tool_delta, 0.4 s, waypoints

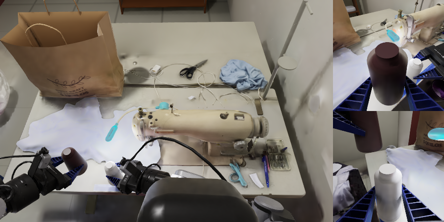R -232 888 380, -91 23 36, 37 1 93, 49. L -337 798 378, 57 39 73, 79 0 -62, 59. Camera 1021, -2 81 59, 100 3 0

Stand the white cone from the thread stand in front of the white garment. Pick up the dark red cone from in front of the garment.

R461494544504500498458 L507500501500501501459
